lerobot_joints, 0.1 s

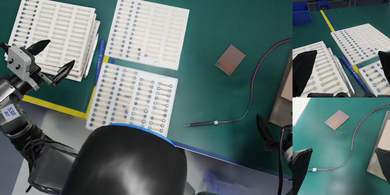R joints 0 -46 -52 -39 24 81 60, 225 -278 160, 73 30 -61, 34 -94 -6, 82. L joints -1 26 61 -35 -11 54 -72, 230 270 152, 88 -38 -27, -39 -92 4, 82. Camera 100 5 688, 16 5 -99, 28 -96 0
{"right_j1.pos": 0.3, "right_j2.pos": -46.3, "right_j3.pos": -52.4, "right_j4.pos": -38.7, "right_j5.pos": 23.6, "right_j6.pos": 81.2, "right_j7.pos": 60.2, "right_grip.pos": 100, "left_j1.pos": -1.4, "left_j2.pos": 26.5, "left_j3.pos": 61.3, "left_j4.pos": -35.5, "left_j5.pos": -10.7, "left_j6.pos": 54.1, "left_j7.pos": -71.8, "left_grip.pos": 100}

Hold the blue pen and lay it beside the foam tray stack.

{"right_j1.pos": 0.3, "right_j2.pos": -46.3, "right_j3.pos": -52.4, "right_j4.pos": -38.7, "right_j5.pos": 23.6, "right_j6.pos": 81.2, "right_j7.pos": 60.2, "right_grip.pos": 100, "left_j1.pos": -1.0, "left_j2.pos": 31.1, "left_j3.pos": 58.7, "left_j4.pos": -31.5, "left_j5.pos": -10.3, "left_j6.pos": 50.9, "left_j7.pos": -74.4, "left_grip.pos": 51}
